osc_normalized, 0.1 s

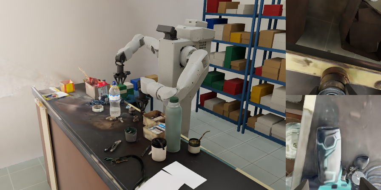R 324 -361 177, 13 20 -97, 96 21 17, 49. L 293 -78 35, 1 0 -100, -25 97 0, 25. Camera 1366 1490 844, -53 -77 -34, -82 57 0

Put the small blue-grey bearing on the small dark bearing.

[0.000, 0.000, 0.000, 0.000, 0.000, 0.000, -0.12, 0.006, 0.005, -0.001, 0.000, 0.000, 0.000, 1.00]
